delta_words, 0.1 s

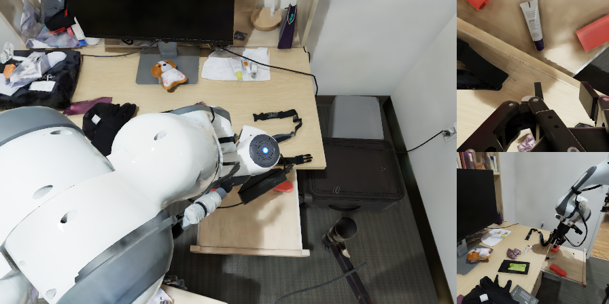R 17 849 375, -17 94 31, -85 2 -53, 44. Camera 928, 0 89 45, 100 0 0

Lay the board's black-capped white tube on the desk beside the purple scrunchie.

R right 23 down 13 near 15 tipaway 3 ccw 2 tipleft 2 open 1
